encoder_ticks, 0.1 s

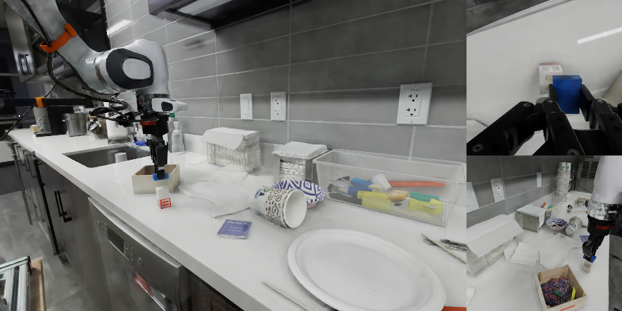R joints 6 -13 10 -147 2 133 26, 404 115 96, -3 -2 -100, 20 98 -2, 28. Camera 152 -517 294, 62 75 -23, 76 -65 -4
2121,1901,2157,371,2070,3561,2340,28

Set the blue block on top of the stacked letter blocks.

2120,1882,2139,330,2079,3604,2275,0
